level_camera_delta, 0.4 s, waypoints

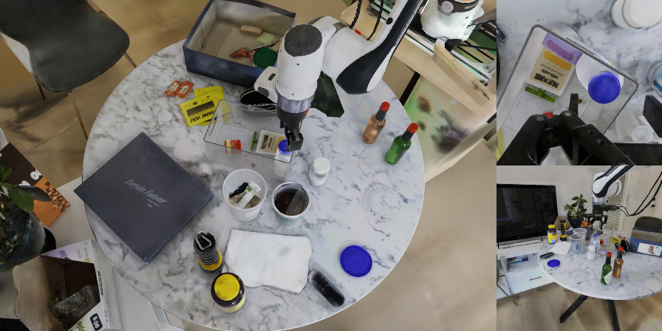R 99 860 515, 0 100 0, 20 0 -98, 67. Camera 1049, 0 89 45, 100 0 0

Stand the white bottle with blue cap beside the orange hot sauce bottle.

R500549499500500501499
